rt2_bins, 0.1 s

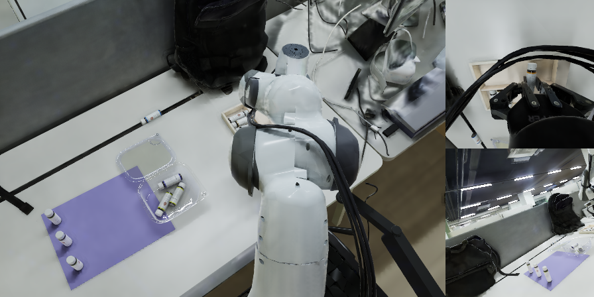R 506 -471 56, -1 1 -100, -98 20 1, 22. Camera 37 102 1117, 41 -30 -86, -59 -81 0

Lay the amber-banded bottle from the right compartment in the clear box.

0 128 131 130 128 128 129 254
